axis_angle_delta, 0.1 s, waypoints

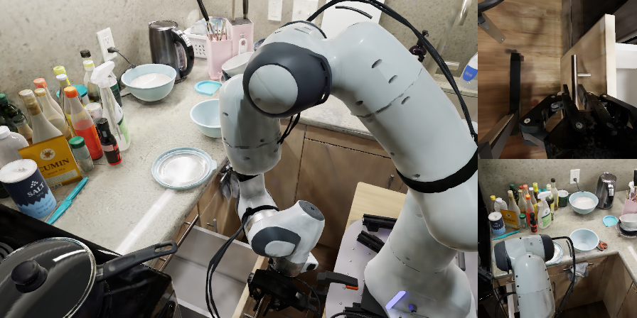R 280 92 -206, 18 36 -91, 98 2 20, 25. Camera 167 482 674, 32 -69 -65, -91 -42 0

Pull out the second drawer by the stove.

position: 0.3 -0.2 0.1; rotation: 0.14 -0.94 0.30 1.2; gripper: 2.4
